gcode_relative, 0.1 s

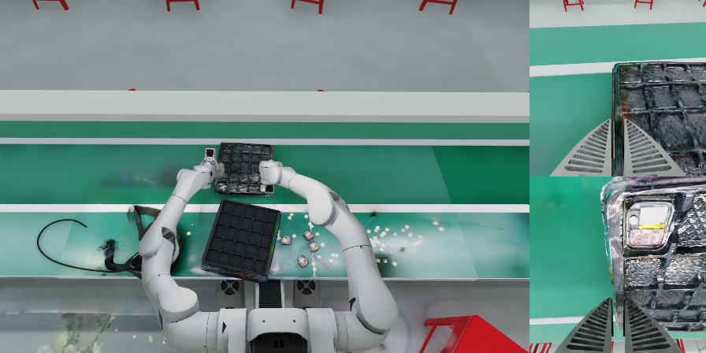R 764 -13 71, 62 -5 -78, 7 100 0, 16. L 778 243 68, 67 -5 -74, -7 -100 0, 14. Camera -94 34 1341, 54 -1 -84, -1 -100 1

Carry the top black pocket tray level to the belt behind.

T1 G91 G1 X0.4 Y0.2 Z-4.9 A0.0 B0.0 C0.0 S0.0
T2 G91 G1 X-0.1 Y0.3 Z-4.5 A0.0 B0.0 C0.0 S0.0
